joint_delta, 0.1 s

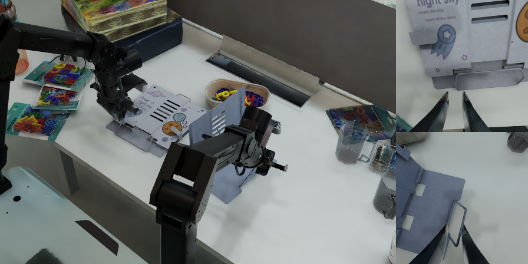R joints 11 93 64 -23 1 1, 417 -220 94, 58 10 -81, 17 -99 0, 21. L joints -16 108 80 -55 -1 -13, 351 193 51, 9 -2 -100, -7 -100 1, 20. Camera -370 -648 1054, 57 44 -70, 62 -79 1

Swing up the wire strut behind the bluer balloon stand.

R533469449581483483501
